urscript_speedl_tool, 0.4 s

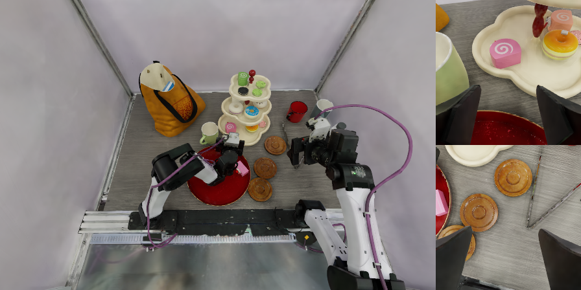R 296 633 334, -21 61 76, 96 0 26, 82. L 41 777 469, 13 10 99, 99 3 -14, 70. Camera 854, -2 87 50, 100 2 0

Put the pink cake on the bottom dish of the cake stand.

speedl(in_tool([0.000, 0.000, 0.000, 0.00, 0.00, 0.00]), a=5) # right
rq_move(11) # right
speedl(in_tool([0.004, 0.035, -0.088, -0.65, -0.20, 0.11]), a=5) # left
rq_move(45) # left
